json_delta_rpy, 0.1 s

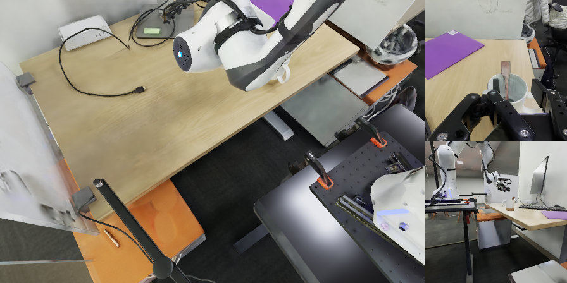R 537 -22 197, 11 -91 -40, -99 -11 -2, 48. Camera 163 445 676, 37 -26 -89, -56 -83 1

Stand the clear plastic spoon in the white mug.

{"arm": {"position": {"x": 0.3, "y": 0.3, "z": 0.3}}}
